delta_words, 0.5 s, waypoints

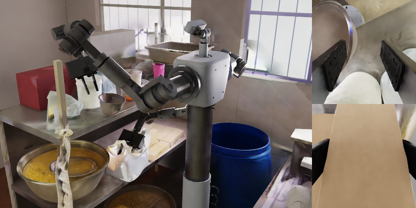R -207 1021 1814, -42 69 -59, -83 -2 56, 75. L -324 503 1582, 28 95 -10, -84 19 -51, 41. Camera 1102, 0 34 94, 100 0 0

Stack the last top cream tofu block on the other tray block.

R right 13 up 126 near 2 tipnear 4 ccw 1 tipleft 16 close 2 L right 1 down 4 near 2 tipaway 0 close 1
